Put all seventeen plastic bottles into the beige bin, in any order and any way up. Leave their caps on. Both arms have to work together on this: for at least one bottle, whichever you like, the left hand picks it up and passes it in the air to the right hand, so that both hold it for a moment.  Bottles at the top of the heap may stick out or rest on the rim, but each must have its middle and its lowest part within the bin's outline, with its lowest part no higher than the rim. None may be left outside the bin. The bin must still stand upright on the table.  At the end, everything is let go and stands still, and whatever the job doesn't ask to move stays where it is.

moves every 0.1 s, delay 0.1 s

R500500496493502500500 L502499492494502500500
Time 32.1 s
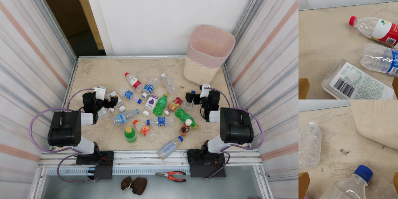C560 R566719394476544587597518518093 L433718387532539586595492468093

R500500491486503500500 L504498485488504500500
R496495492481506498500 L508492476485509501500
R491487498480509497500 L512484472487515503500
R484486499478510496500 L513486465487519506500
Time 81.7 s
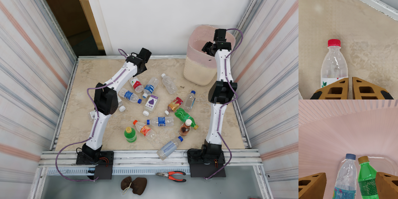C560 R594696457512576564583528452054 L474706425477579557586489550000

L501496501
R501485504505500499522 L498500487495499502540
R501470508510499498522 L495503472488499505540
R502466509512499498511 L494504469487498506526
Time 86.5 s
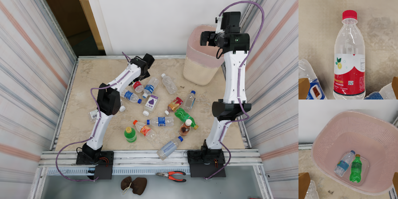C560 R576638421512560579599494490092 L474713414471586542584502555092

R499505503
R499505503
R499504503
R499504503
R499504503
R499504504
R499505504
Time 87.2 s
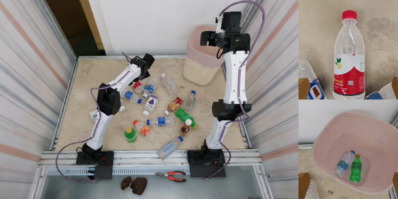C560 R576638420512560579599494490092 L474713414471586542584502555092

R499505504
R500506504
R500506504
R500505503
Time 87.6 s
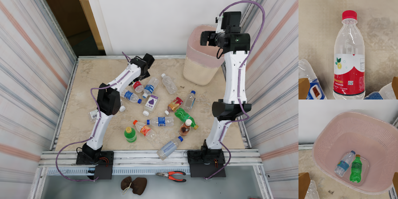C560 R576638421511560579599494490092 L474713414471586542584502555092

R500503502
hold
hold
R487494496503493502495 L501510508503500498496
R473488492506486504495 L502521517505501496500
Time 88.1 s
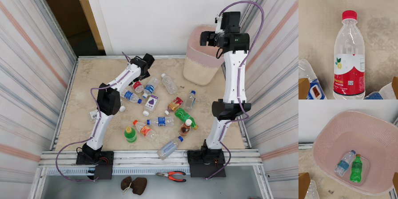C560 R575639421511561579599494491091 L474713414471586542584502555091

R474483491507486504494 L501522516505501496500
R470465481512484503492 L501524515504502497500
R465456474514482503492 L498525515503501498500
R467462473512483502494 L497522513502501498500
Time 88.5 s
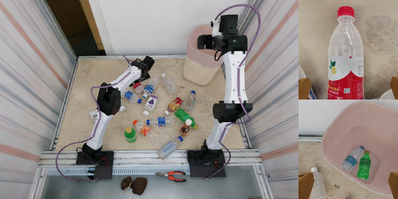C560 R569643419500564577600498502081 L475719416472585544584500554089

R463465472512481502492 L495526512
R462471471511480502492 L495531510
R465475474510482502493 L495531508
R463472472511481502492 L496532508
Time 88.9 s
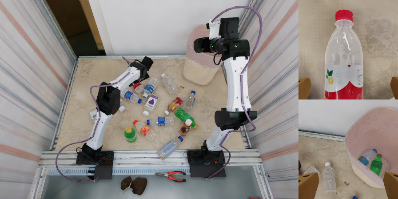C560 R560639411485560578598500518070 L473721418473584546584498554089

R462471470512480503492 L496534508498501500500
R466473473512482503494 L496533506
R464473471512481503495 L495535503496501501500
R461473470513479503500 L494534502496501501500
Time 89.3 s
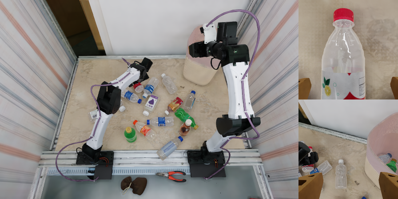C560 R550637404471557577594502534060 L473725419472584546584498554089

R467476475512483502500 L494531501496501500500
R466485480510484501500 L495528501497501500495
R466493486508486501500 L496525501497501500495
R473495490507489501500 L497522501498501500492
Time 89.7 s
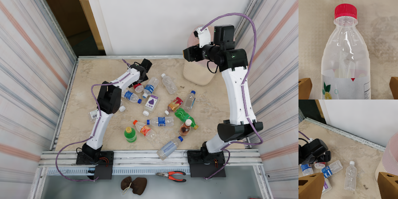C560 R540636398458554573587502548058 L472728420472585545584499554086

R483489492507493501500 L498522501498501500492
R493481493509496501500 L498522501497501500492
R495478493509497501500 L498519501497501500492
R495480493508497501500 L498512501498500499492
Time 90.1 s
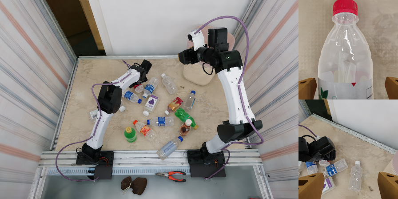C560 R536639397455555570585502553058 L471732420472585544585501553073

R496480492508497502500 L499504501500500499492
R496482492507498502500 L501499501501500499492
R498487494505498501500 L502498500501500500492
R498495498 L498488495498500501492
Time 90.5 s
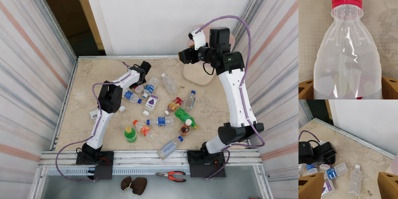C560 R535634396453550573584500555058 L471734420472586543585501553063

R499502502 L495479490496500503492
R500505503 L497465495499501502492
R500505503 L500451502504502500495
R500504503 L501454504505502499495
